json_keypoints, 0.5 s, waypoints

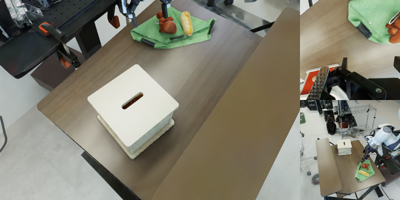R 508 83 98, 37 -19 -91, 42 91 -2, 89. Camera 820 -266 535, -30 34 -89, 74 67 1
{"arm": {"points": [463.9, 105.4, 207.2, 485.1, 33.9, 98.6, 530.6, 132.4, 96.9]}}

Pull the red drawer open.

{"arm": {"points": [498.4, -111.9, 231.4, 536.5, -154.4, 119.3, 545.6, -79.6, 119.4]}}
